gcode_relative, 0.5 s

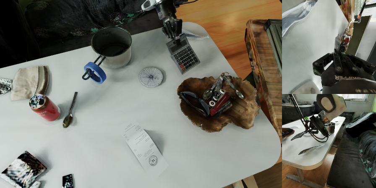R 538 -28 96, -41 66 -62, -39 49 78, 11. Camera 640 525 680, 4 -46 -89, -100 -8 -1

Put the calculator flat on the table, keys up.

G91 G1 X0.3 Y0.0 Z-28.0 A0.0 B0.1 C0.2 S0.5
